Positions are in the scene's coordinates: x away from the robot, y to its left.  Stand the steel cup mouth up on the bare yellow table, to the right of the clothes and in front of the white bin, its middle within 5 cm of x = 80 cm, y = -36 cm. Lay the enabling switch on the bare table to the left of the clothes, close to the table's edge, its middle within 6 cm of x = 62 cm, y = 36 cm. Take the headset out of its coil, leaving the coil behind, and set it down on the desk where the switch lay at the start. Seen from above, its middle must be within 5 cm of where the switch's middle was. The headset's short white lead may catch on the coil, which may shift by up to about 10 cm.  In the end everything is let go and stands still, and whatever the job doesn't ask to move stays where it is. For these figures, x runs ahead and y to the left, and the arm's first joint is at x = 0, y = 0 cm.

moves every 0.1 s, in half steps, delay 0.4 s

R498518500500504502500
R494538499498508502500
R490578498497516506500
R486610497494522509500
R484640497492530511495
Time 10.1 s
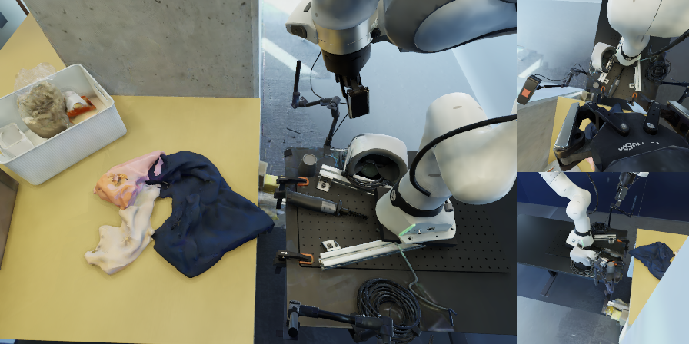C558 R542611363530594517517513402087e639552344

R484656497490534510495
R485664495489536512494
R483666495489536512500
R483664495491536513500
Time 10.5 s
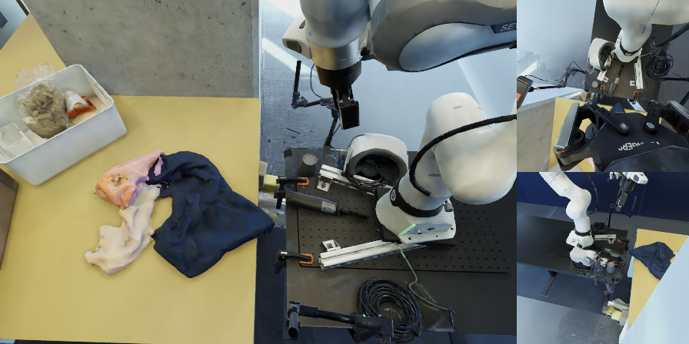C558 R540624363528595514509512401086e638552344

R483664495491536513500
R487662495492534511500
R489664496492532509500
R494664497493528507495
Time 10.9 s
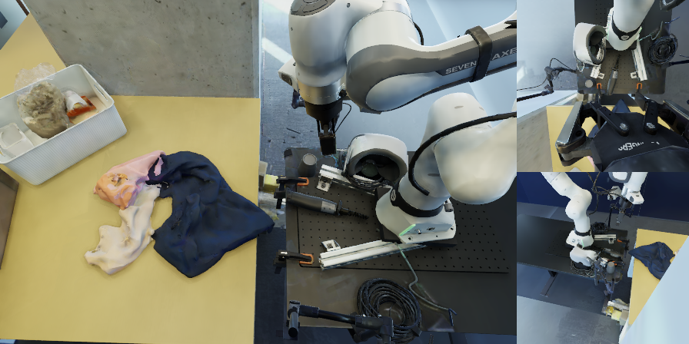C558 R537648362524597505493507401080e635551344

R498666498493524505495
R502656500496518501500
R506646501496514499500
R506616503498510498500
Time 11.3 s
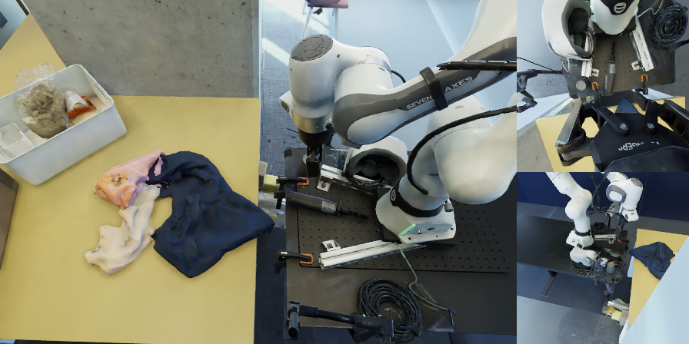C558 R535672361518598499478503402078e624547345

R504590503498506498500
R501554504
R497528504
R493510503
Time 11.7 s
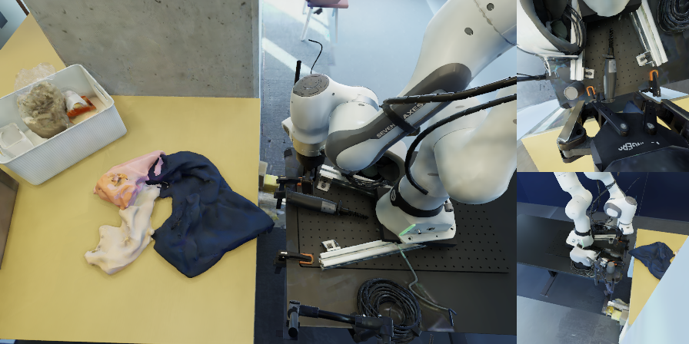C558 R536694360516599496472500404075e607544348

R491500502
R491496502
R491496502
R493498503
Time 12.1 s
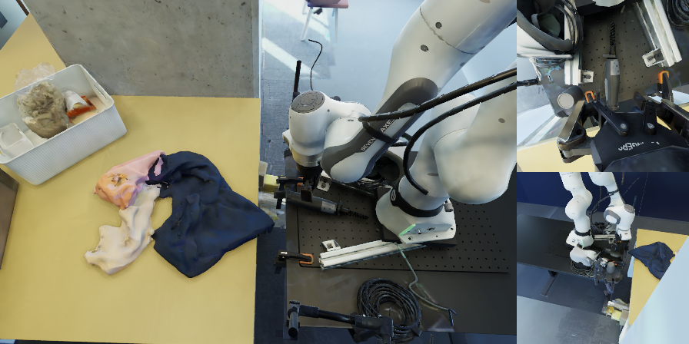C558 R537701361518598496471501404075e596544350

R496498501
hold
hold
hold
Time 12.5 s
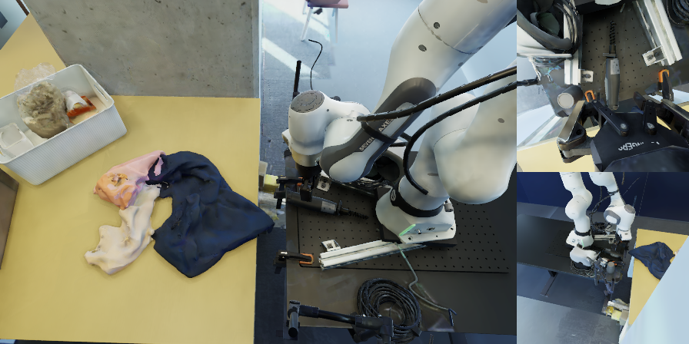C558 R536700361517598495470501405075e596544350

hold
R505516497
R507534497
R513562494
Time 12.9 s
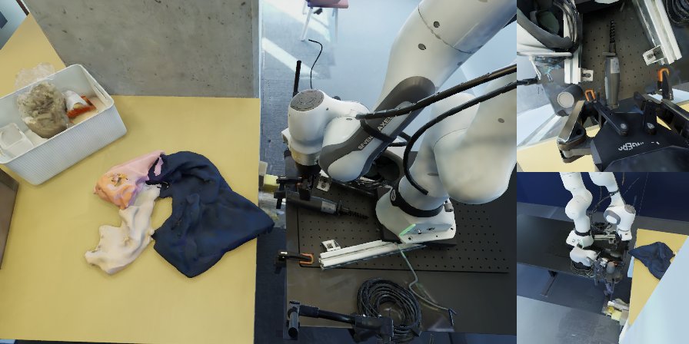C558 R536700361517598495470500404075e596544350

R522584494
R524596494
R525600495
R521586498
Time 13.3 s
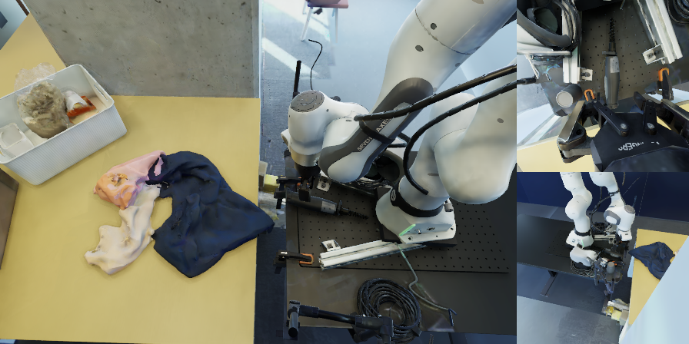C558 R535703361516599495470500404075e591545351

R515572497
R509558496
R503548494
R501532496
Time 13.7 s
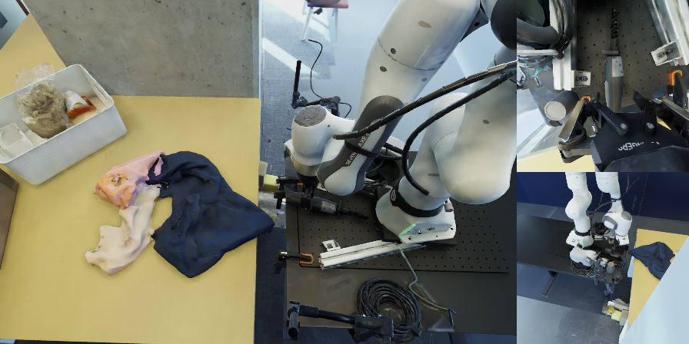C558 R539715360516599495470500405075e577548352

R500520498
R498510498498500500460
R498506498498502500460
R498502498500502500460
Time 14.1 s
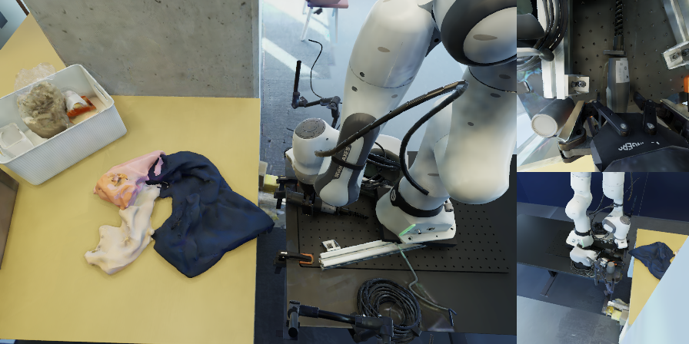C558 R540722360517598496471501404075e567552353

R500502498500500500460
R500502498500500500460
R502502498500500500460
R502502498500500500460
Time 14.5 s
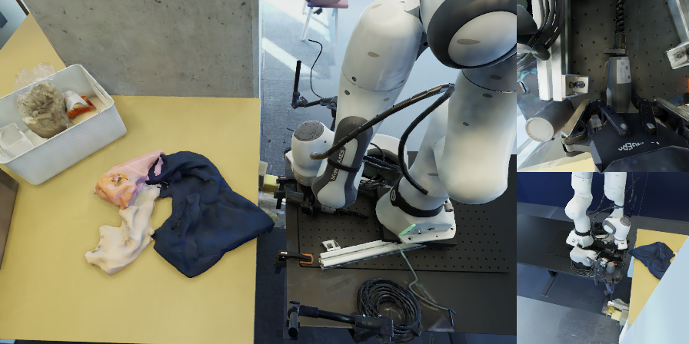C558 R540723360517598495470500405053e564553353

R502502498500500500460
hold
hold
hold
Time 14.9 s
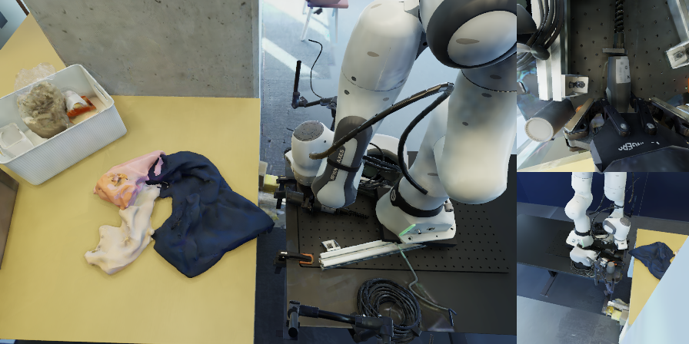C558 R540723360517598495470500405049e564554353

hold
R496484499
R492468500
R482432500
R471396501
R464368497
R464352495
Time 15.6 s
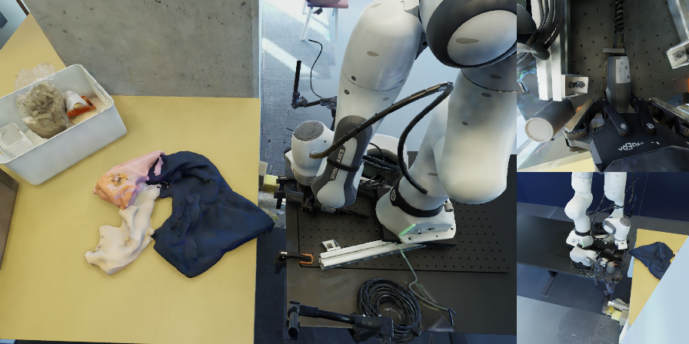C558 R540723360517598495470500405049e566553353

R475368493
R487390493
R499426494
R507454495
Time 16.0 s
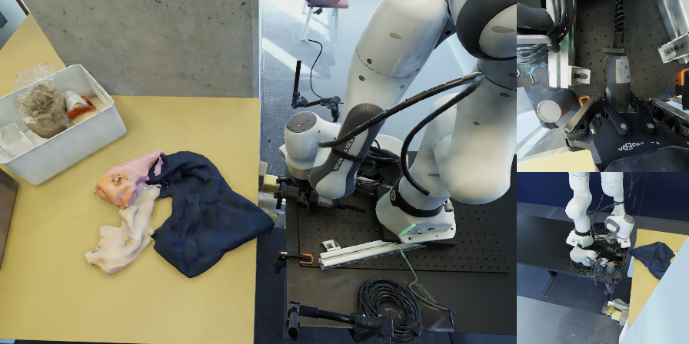C558 R534712361518598495471500404049e576549352

R513472496
R515480497
R511484496
R505486495
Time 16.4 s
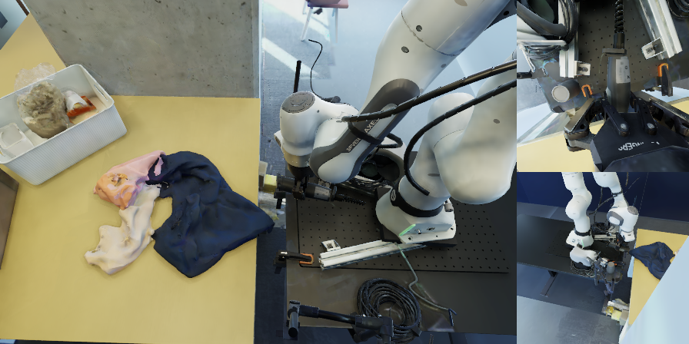C558 R531701361516599494471499404049e591545351

R503490496
R500496498
hold
hold
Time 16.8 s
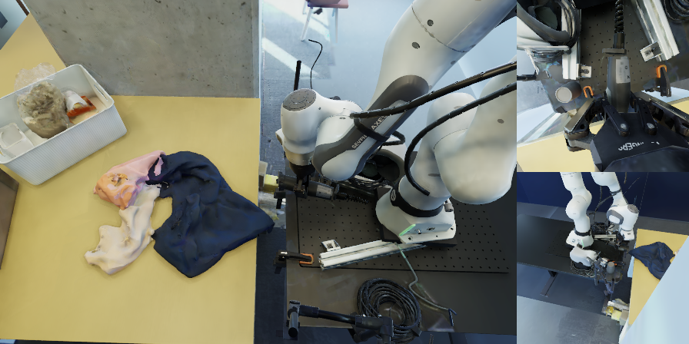C558 R532699360517598495470500405049e594544351

R498504502
R498504502
R498504502
R498504502
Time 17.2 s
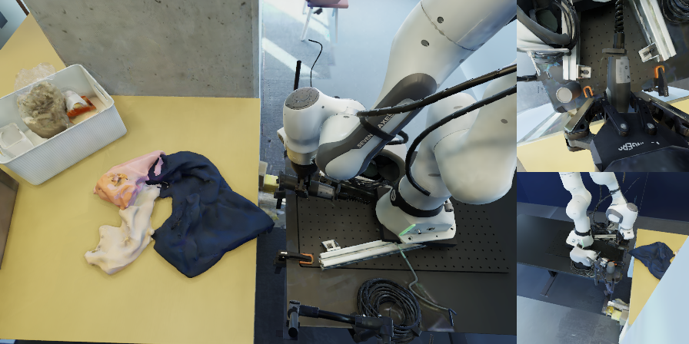C558 R533698360517598495470500405049e597544350

R498504502
R498504502
R498504502
R482498488
R467492473
R435482445
R410472419
R388466397
R376466384
R369470379497500495490
R367478376497498495490
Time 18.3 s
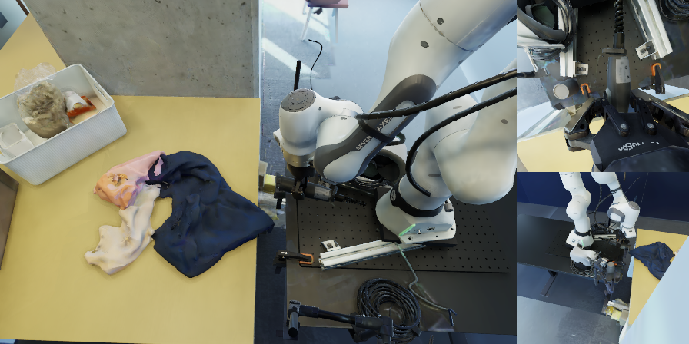C558 R527696355516599496471501404049e595544350

R365486376497496495490
R366494374497496495490
R364502372497494493490
R364508370497492493490
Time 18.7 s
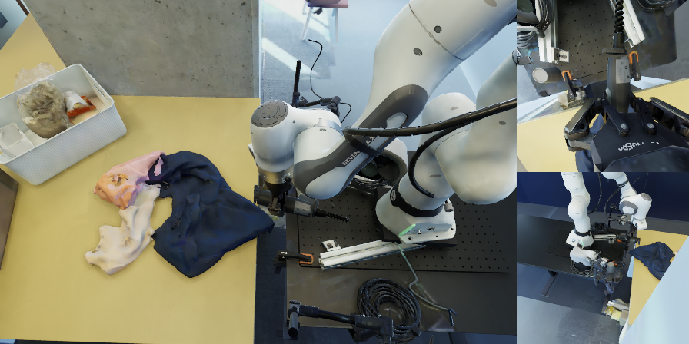C558 R509689339515599497472501404049e587545346

R363516369497490493490
R363520369497488493490
R362526371497486493490
R360528373499484494490
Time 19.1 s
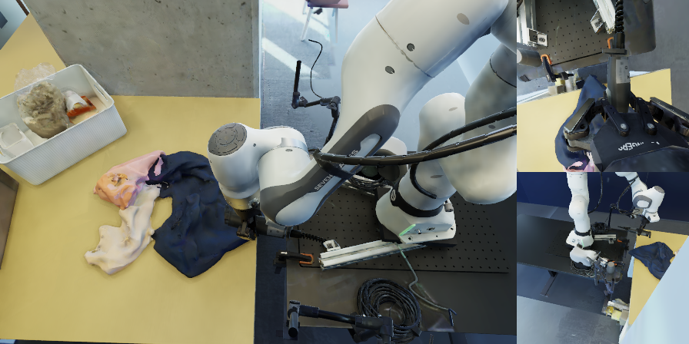C558 R491687322515599497476501403049e574549342

R360530373499482496490
R358530370499482496490
R359532368499484496490
R359536368499484496490
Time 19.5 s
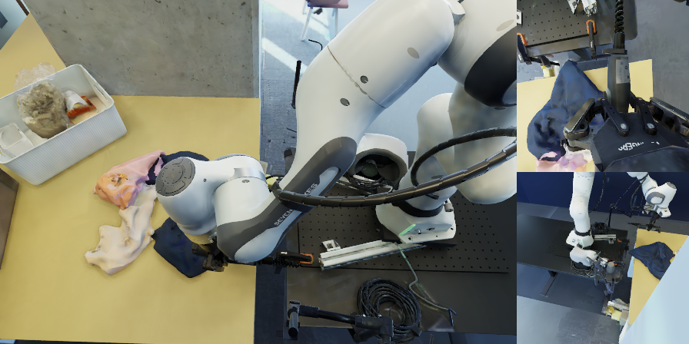C558 R472688304516599498483500401049e558558336

R372554383499486496490
R385572400499488496490
R409596425499492496490
R425612445
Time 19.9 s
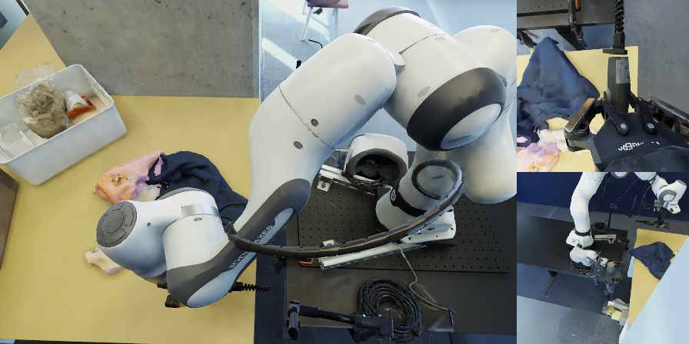C558 R454690287516599499493501400049e544572329

R444622463
R455622471
R464610477
R469596480
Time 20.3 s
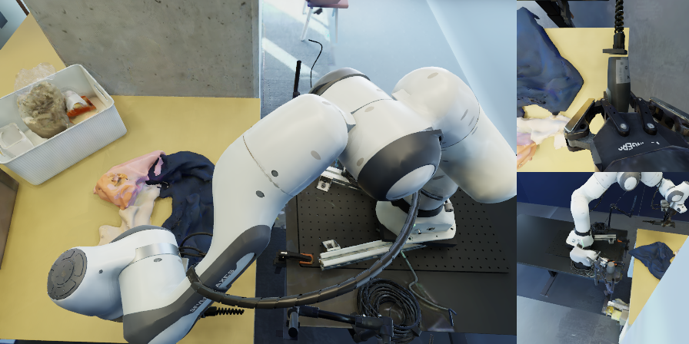C558 R441700276517599501498501400049e533590322

R479574482
R485556485
R490542488
R494534491
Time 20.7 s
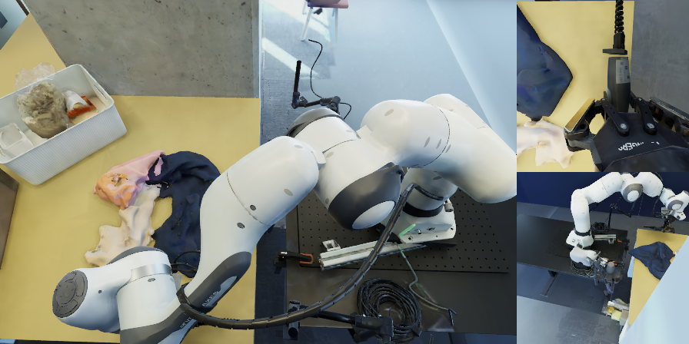C558 R436717273517598501497501400049e528606319

R496524491
R499516494
R499510494498498498526
R501506494498498498526
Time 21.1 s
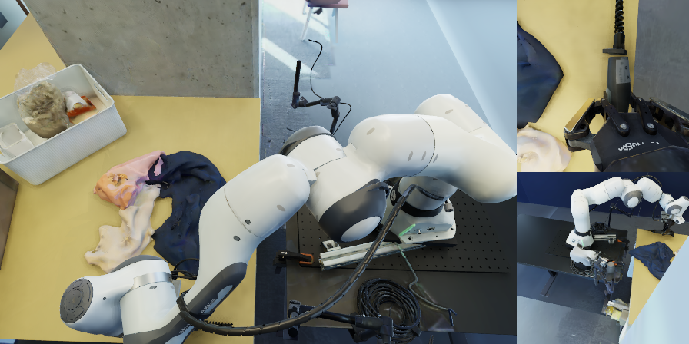C558 R435724272517599500497501400049e526614318

R501506494498498498526
R505510495498498498518
R507514495498498498509
R505516497
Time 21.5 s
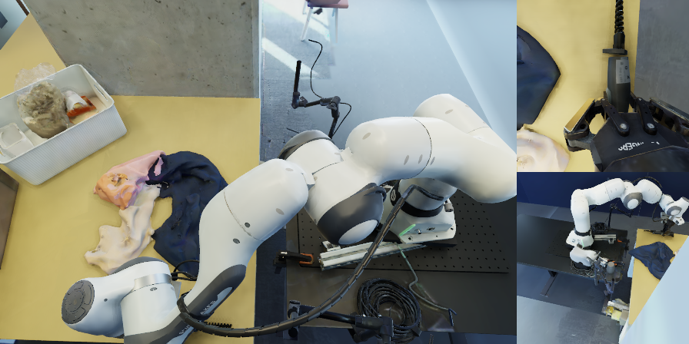C558 R434725272517599500497501400056e526617318

R502512498
R500506498
hold
hold
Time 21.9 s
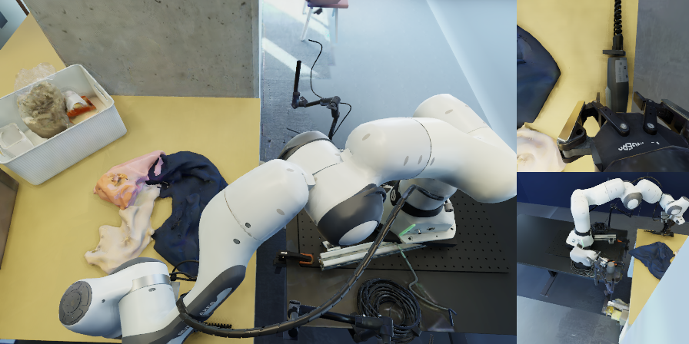C558 R434725272517598501498501400074e526617318

R500496498
hold
hold
hold
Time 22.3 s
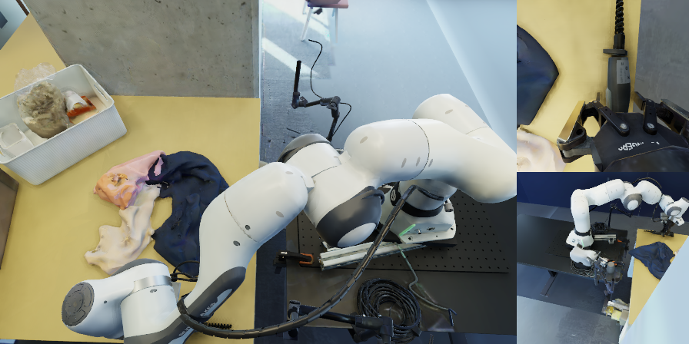C558 R434726272517598501498501400074e526618317

hold
hold
hold
R504478503
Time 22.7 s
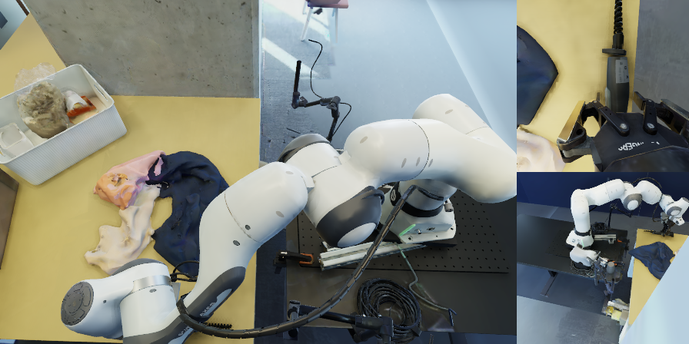C558 R434726271518598500498500400074e526618317

R506458501
R510414502500500500513
R516376503500500498513
R535346517501500496511
R555332531
R586350560502502492500
R614372583502504490500
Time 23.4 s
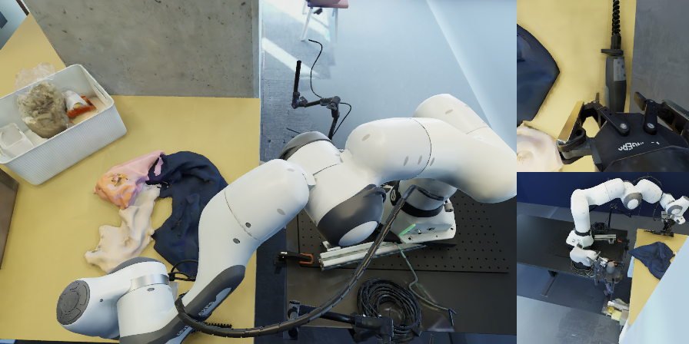C558 R433719271517599499498500400086e527613318

R642410607500504488500
R658438620500504488500
R663458626498504491500
R665466626499506494500
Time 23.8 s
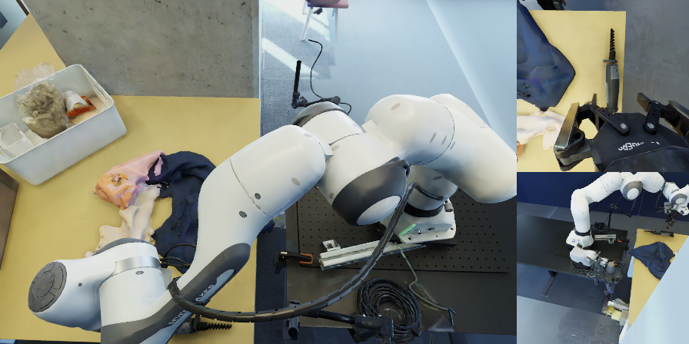C558 R437697275518598499497500400087e531595322

R663468624499506496500
R662466621499506496500
R658464620498504498500
R654464620498504498500
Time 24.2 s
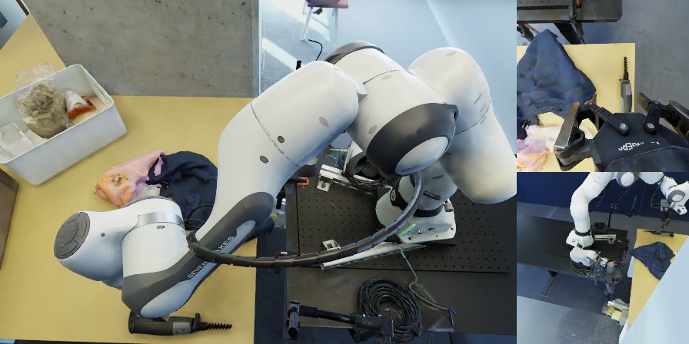C558 R455689293526597499494500400087e541575330

R650466621498504498500
R648466619498506500500
R644466618498506500500
R643466615498506500500
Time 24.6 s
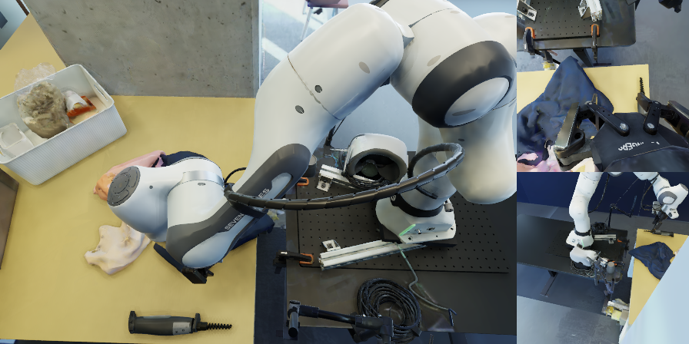C558 R475686311532595497492500400087e554561338

R641466615498506500500
R641466615498504500500
R641466613500504498500
R641464615500504498500
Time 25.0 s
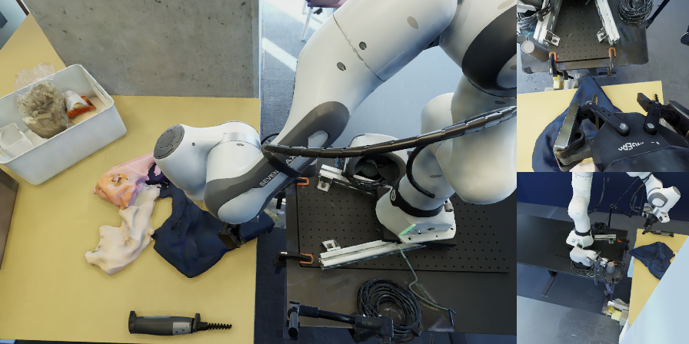C558 R494682329536593496489500401087e568551344

R640464617502504498500
R640464619503502496500
R640466619503502496500
R638466619503502496500
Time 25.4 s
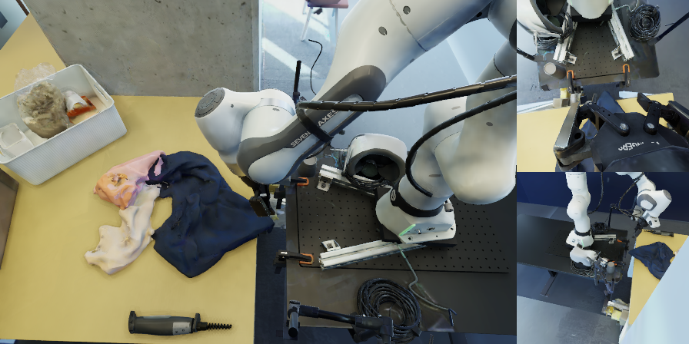C558 R512678345540591492485498401087e583546348

R638472617504502499500
R639476615504502499500
R639486605
R637494594504500499500
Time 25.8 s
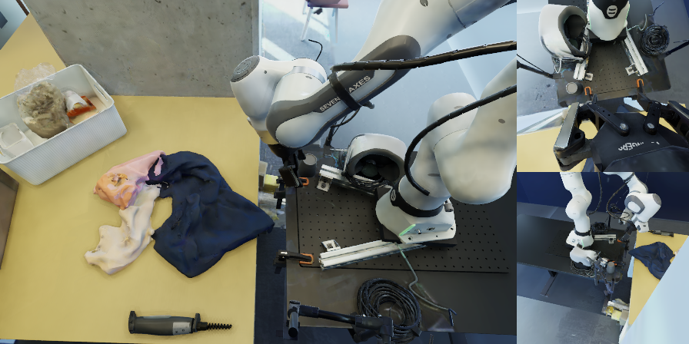C558 R531674363544589489482497402087e598544350

R631506581
R625514571
R622522563506498503500
R619528558506498503500
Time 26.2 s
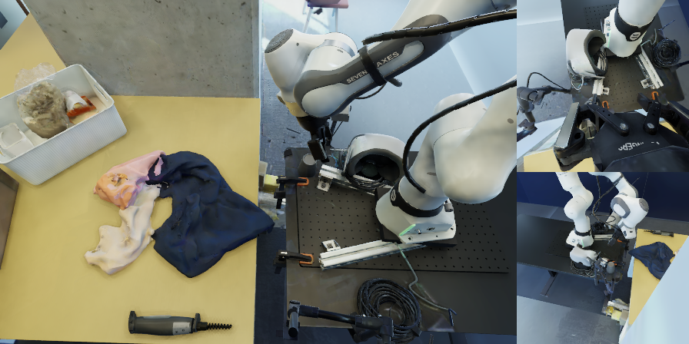C558 R551672380546588488479497402087e611544349

R614536553507496505500
R607542549507496507500
R586538539506496509500
R565532531506496509500
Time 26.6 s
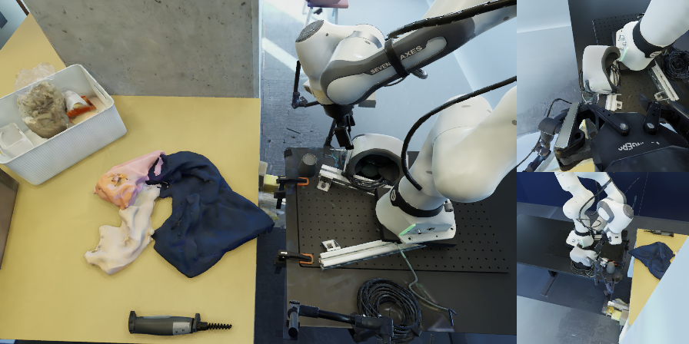C558 R570674390549586487478497402087e619545347

R535520521509496508500
R513512515509494508500
R500508512509494508500
R496506511509494508500
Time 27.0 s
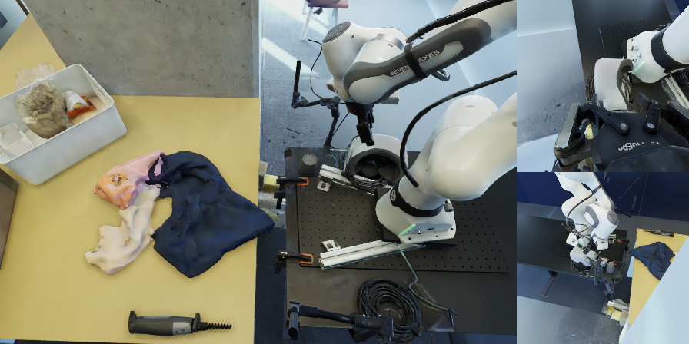C558 R585679395549586486478496403087e624547344

R496504511507496505500
R498504512507496505500
R498502508507498505500
R499502504505498505500
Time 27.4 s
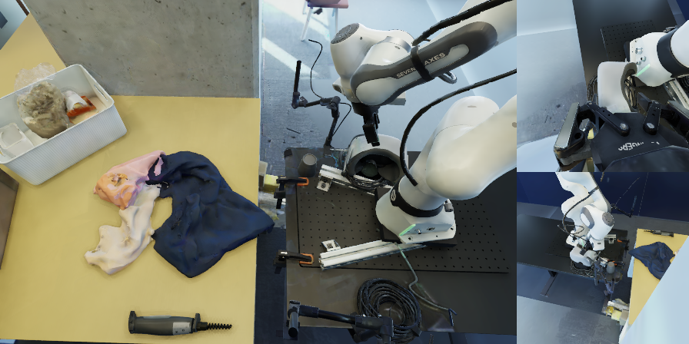C558 R587680396548587486478497402087e625547343

hold
hold
hold
hold
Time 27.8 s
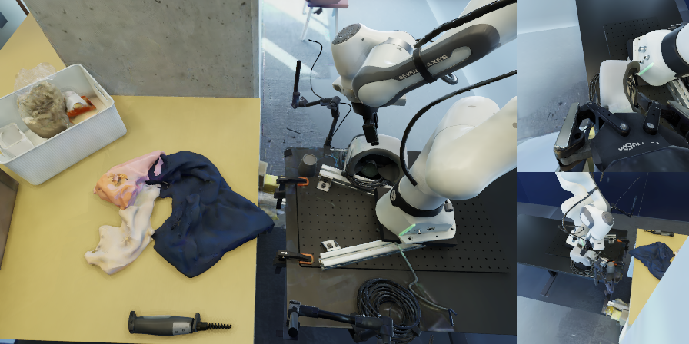C558 R587681397547588490480499402087e626547342

hold
hold
hold
R515512499
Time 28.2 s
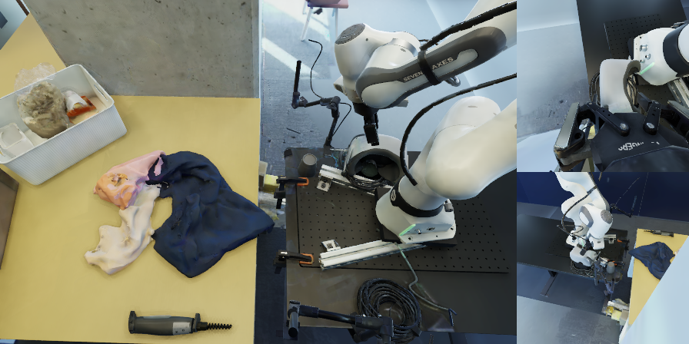C558 R587680397545589490481499402087e628548341

R527522495
R536536493498502498500
R541546490
R534554490
R528558493
R522558494
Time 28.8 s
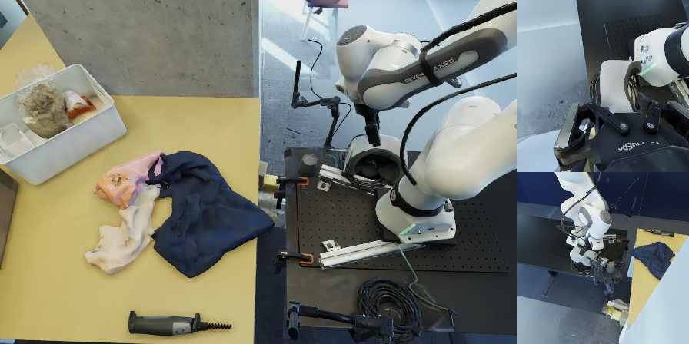C558 R589683397545589490480500402087e628548341

R519556498
R516548499
R516542501499502494500
R512528502
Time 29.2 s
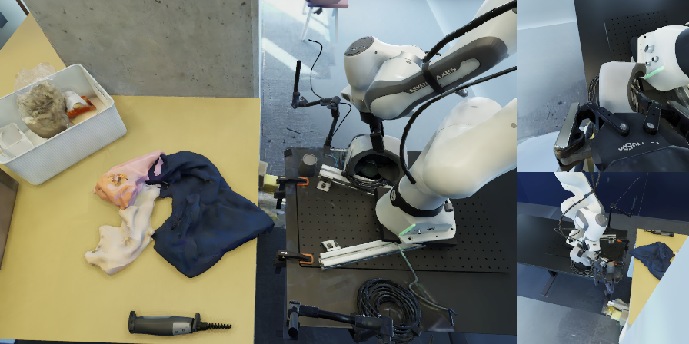C558 R593690395544589490480499402087e625547342

R509518504e474496530
R507510503
R505506505
R501502506500502498460
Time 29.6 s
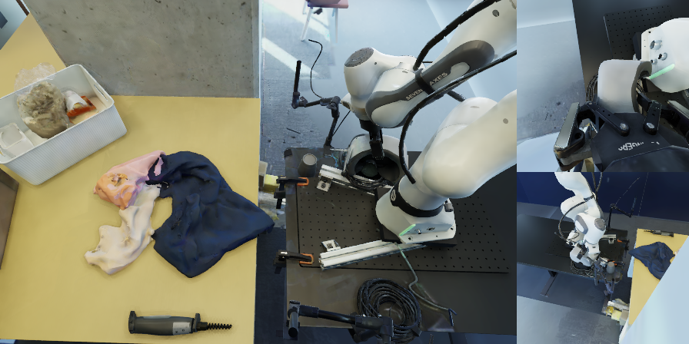C558 R595696395545589490480499402087e620546347

R499502506501500496460
R499502506501500496460
R501502506501500496460
R501502506500500498460
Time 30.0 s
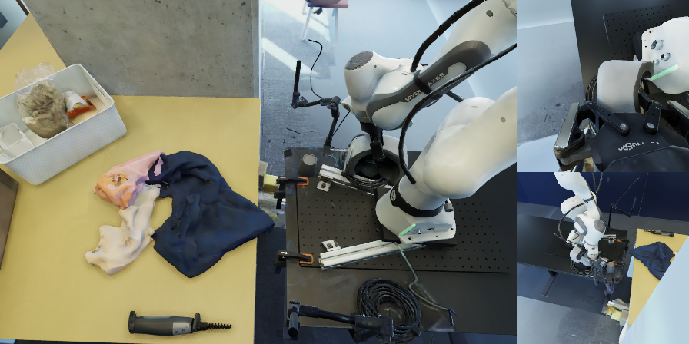C558 R596697394545589489479499402084e618545349

R501502504500500498460
R501502504
R499502504
hold
